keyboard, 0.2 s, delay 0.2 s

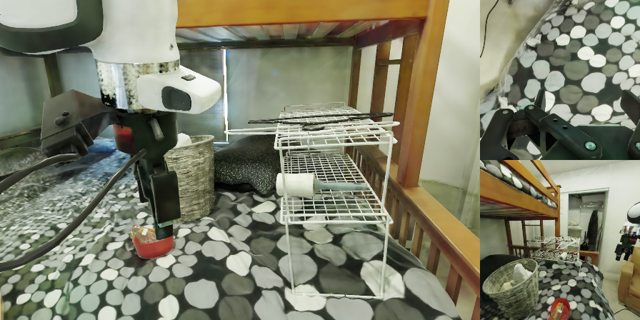R -123 203 374, -6 99 16, -49 -17 86, 88. Camera 511, 0 30 95, 100 1 0

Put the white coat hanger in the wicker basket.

> d5 r18 w35 k6 q10 l1 x37
